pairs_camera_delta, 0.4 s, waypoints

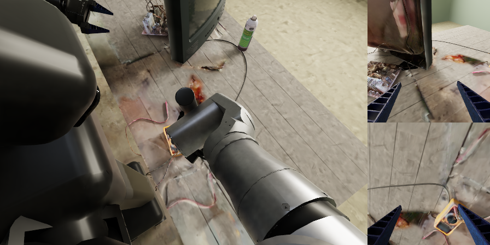R 85 68 586, 23 26 94, -63 77 -6, 103. L -309 -417 705, 96 10 27, 3 91 -41, 103. Camera 712, 0 -41 -91

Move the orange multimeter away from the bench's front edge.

R: position x=-115 y=-33 z=+54 rotation rx=+1.4 ry=-6.3 rz=+30.4
